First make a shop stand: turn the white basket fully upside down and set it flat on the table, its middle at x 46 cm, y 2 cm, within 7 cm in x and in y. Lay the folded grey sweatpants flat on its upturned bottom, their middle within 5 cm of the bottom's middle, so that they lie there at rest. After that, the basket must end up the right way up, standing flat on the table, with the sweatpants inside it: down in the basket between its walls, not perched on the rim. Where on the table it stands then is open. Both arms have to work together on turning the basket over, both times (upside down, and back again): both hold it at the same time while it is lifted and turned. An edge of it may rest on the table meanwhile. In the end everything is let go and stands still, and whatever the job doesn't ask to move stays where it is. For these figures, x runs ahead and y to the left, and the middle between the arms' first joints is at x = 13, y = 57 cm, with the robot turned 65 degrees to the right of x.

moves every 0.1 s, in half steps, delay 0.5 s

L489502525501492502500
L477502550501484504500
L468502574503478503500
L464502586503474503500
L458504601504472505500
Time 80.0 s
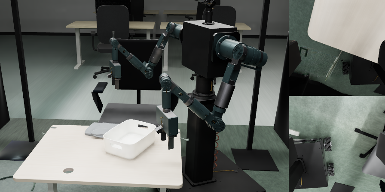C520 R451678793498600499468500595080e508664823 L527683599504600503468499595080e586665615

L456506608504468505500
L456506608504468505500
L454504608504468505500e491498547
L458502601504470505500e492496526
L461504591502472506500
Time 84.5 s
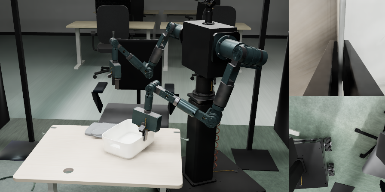C520 R451678793498600499468500595080e508664823 L500708657491599507417489555003e583668631

L486498471498536501497
L489500479498532501497
L488502483500526500497
L491502486500520500497
L492502490501516502497
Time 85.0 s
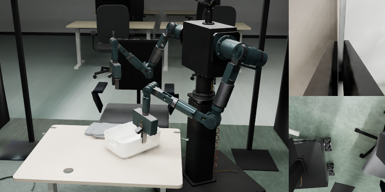C520 R451678793498600499468500595080e508664823 L499707650494599509441489580003e580664619

L496502495500508500497
hold
hold
hold
hold
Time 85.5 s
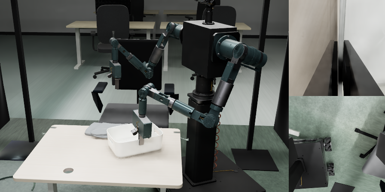C520 R451678793498600499468500595080e508664823 L496708645496599511463488592003e576660613

R507506483494516496500 L501478502500500500536
R511512465489530491500 L500454500500500500536
R518516447480542485500 L499434496501498502530
R523518437477552482500 L498422494503496503511
R524522428475558481500 L508442468516476505509
R526524422473562482500 L519464439530456507506
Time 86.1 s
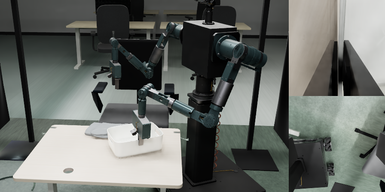C520 R451679793498600498471501596080e509664821 L496707645497599511465489593012e576660612

R528524421474562479500 L528484425534448508506
R529522423474562479500e561504431 L526490426534448508500
R528522421473562477500e564502440 L529502442539450502505
R528526425474560473500 L528510457543452496500e553534539
R528524425477554463500 L525518473544456492506e538528551
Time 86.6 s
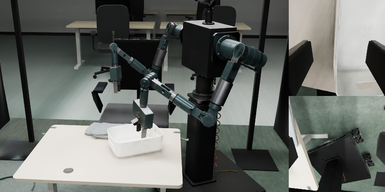C520 R456683777507597478518521596080e517666804 L497691640492598519454480587055e577659611

R530522425478550455500e532486456 L523522488547460490505
R527520423478548453500e528490470 L524524490547460490505
R528524427478548455500 L523524486547458489500
R526522428479546456500 L521522489545462489505
R527520430479544456500e540508501 L520520489541466490500
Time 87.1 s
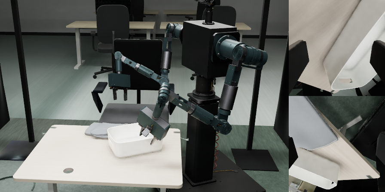C520 R463690757507587452573528562080e533666784 L504690625476586545423455545065e594668613

R522516440481538462500e541520520 L516516492534470493500
R522520453487532467500 L515516493529474492500
R516516461489526472500 L513514494525478494505
R514512468490522478500e529512518 L511510494521482495505
R509506482496512489500e518512517 L508506497511490496500
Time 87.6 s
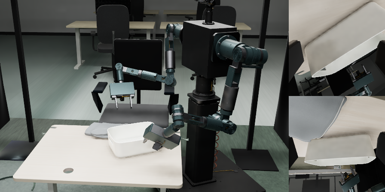C520 R470695737514570430598498517080e542661773 L510696622462564566411454493075e602673624

R505504496
hold
hold
hold
R502506480500498500460 L488508515
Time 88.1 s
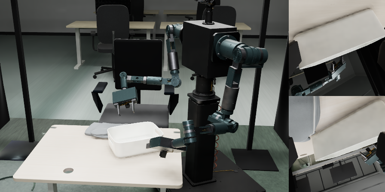C520 R474699725510558419596472493080e550665776 L513699620451550571413464465079e606674631

R504514461500498500460 L477516531
R506522441500498500460e503508516 L467522547502500499500
R506526430500498500460e499512523 L462526555
R508530430500496500472 L461526560502498499500e507504515
R507528428499496498492 L459526560e513504506
R506522435e486504509 L470528554
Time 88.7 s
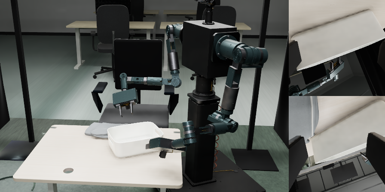C520 R474700723511558419596472493052e551665777 L512701622450550571414465463079e606675632

R506518441e484510522 L472522548
R511518456 L477514537
R509510465 L484508533e515504487
R508504474e489510523 L489506525e523506473
R507502483e485516537 L499506517
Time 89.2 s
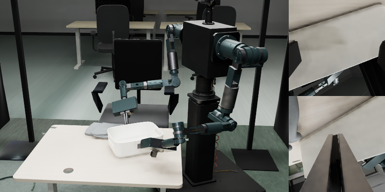C520 R476707704513557419596471494000e550665778 L501708636449549570414466462080e606675637

R503506497 L499502509
hold
hold
hold
hold
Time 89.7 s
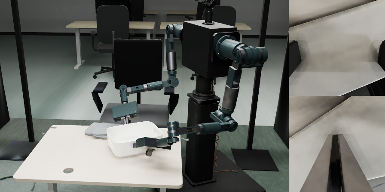C520 R476710694512558419596472494000e548667781 L496711644448550570414466461080e607675637

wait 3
R503488497 L499488504
R505476496500498500500 L500476506
R503456497499492509500e481512532 L500454506499500509500
R503438497499488515500e471516546 L502438506497500516500e530504483
R504442501497480522500 L504440507493502523500e542506482
R506446500495474529500 L508448506491502528500
R506454500494472532500e463508540 L507456508490502533500
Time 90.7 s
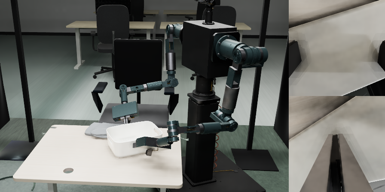C520 R476710694512559420596472493000e547668784 L496710644449550569414466461080e608676637

R508458499492472532500e458506546 L507462508490504533500
R507464502494474532500 L507464508492506534500e539502491
R508466499492474532500 L507466508493506536500e540502487
R508466499488476534500 L509468508491508537500
R508466499488480534500 L507468508492510539500
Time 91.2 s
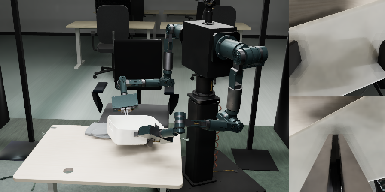C520 R477695694513559420599492510000e541670792 L497696644439544566423447464080e615676636

R508470499486486534500 L504472507492510539500
R509472501484490535500 L504474505493512540500
R509486501492494520500 L504486505497508522500e504500486
R508498499 L501498502e505500490
R504500499 L501500504
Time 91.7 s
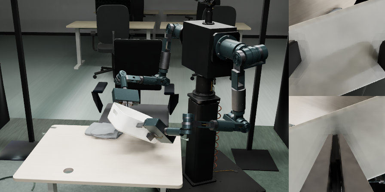C520 R478686695514557419591525534000e535671800 L498686645431527567444421474080e623677636

L499498504
R503498497 L499498504
R503498497 L501498504
L502498506
L499498504
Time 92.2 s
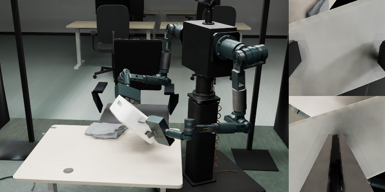C520 R479682695509553416582544537000e537673804 L499683646431515570461410480080e624677634

R504490499492498513500 L500490506495508516500
R506482498484498528500 L503482508491514535500
R508484499484498533500 L502484506490516539500
R508486499484498533500 L499488504489518537500
R508490499484498533500 L499488504489518535500
R508494499485498530500 L497490503487518536500
R506494500485496530500 L497492503487520536500
R504496499485496530500 L494492502485522537500
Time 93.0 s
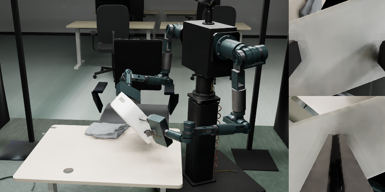C520 R478680695502548412574559534000e541674807 L499680646434507574475404487080e622676632

R503500497487498532500 L492496503482522535500
R503500497487498532500 L490498501482520534500
R501500496486498532500 L488496502481520532500
R499502496487498530500 L487498500481520532500
R496504495492498532500 L485500499479520532500
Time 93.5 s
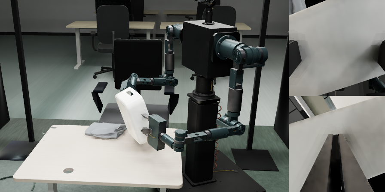C520 R478677695490532406549584524000e550676815 L499677647448496585508400500080e612675625

R494504494497498535500e509500490 L483498499477520533500
R498502494498498520500 L489498499487510517500
R503500497 L496496501
R506500498
R505500496
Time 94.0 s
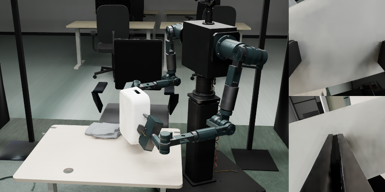C520 R476676695483516403519597513000e554676818 L497678647467499595539409512080e598670615

R505500496
R506500498
R506500498
R506500498
R498502494506496517500 L494502500490508514500
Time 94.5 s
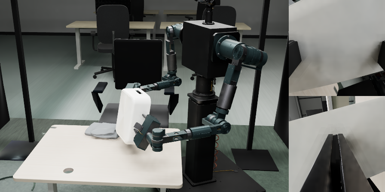C520 R475676694482513403507599512000e555676817 L495677646473504596549414517080e591666611

R491502492511494534500 L487504498479514526500
R487502494515492537500 L482502496477514527500
R489502493517492539500 L482502496479514526500
R489502491520490535500 L482502498480512523500
R488504489522488533500 L482502498482510523500
R484504491520484535500 L480504496480510523500
R484504491520484535500 L480506496480510523500
R484506489520484533500e451490491 L480506496480508523500
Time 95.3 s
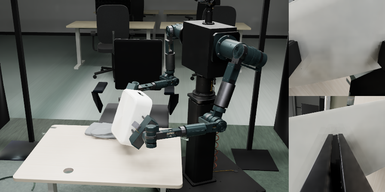C520 R472678694482518403483596521000e550676819 L493679645480514597563426523080e585662607

R483506487518480534500e449488487 L478508497480508523500
R480506485517480530500 L476508498480508523500
R478508484517480530500 L475510496480506523500
R478510484515478531500 L475512496481506525500
R478512484515476531500 L475514496481506525500
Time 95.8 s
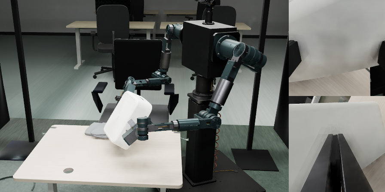C520 R468680692485533407449578536000e537674820 L487681643485529595578445530080e578656604

R474514486512476530500 L473516496480504523500
R472512486512474530500 L471518495480504523500
R473516488512472530500 L471520495483504525500
R473518488510472530500 L473520496484504527500
R473522488508472531500 L473524496482502527500
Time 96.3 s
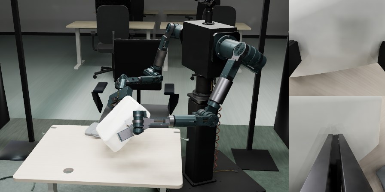C520 R462684689492545411421551533000e522670817 L481685640482543588589469534080e575653602

R473524488506472530500 L473526496484502527500
R474534486504472530500 L473534496484502528500
R474538486504472530500 L475542496484502528500
R479548488502472531500 L480552498486500528500
R484556489499474530500 L483560499487500530500e520528529
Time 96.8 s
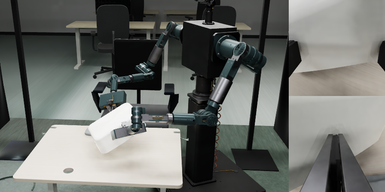C520 R454689686500554416404523515000e509662812 L473691637473554580593495535080e575654602

R492550494499482522500 L492554501491502524500e515522527
R495542497499488515500 L496546501495502516500
R497528499499494509500 L501532502497502509500
R500518500 L503520501
R502512499 L503512501
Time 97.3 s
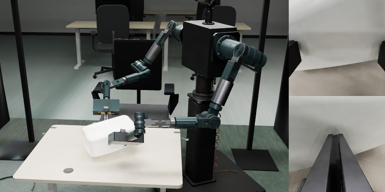C520 R447701684505558419401492488000e502656805 L466702635458556571591526533080e579658605

R501508497 L501508502
L499504503
hold
hold
hold
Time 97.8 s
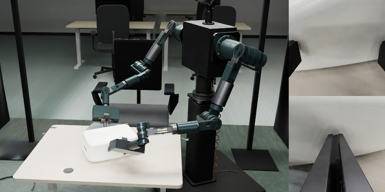C520 R446710683507558419404483479000e503655801 L465712634452554569587537531080e581660609

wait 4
R497490509 L505498490
R494484519 L509498478
R487466532503504497514 L516490461
R482450542508508493506 L520480447499498498500
R481432555513522489500 L521470444501498496500
R481422568516536486500 L521462449
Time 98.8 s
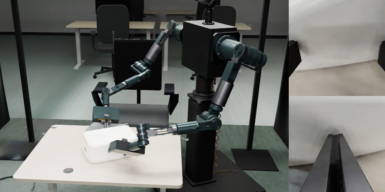C520 R447710683507558419404483479000e502656802 L466713635453554570588537531080e581660609

R495446567520552483513 L515464457501500497500
R506474561523564480513 L512472466
R513480559523566480513e520516516 L506484481
R516476554523568480509e521516487 L502496493
R513480551523566480511
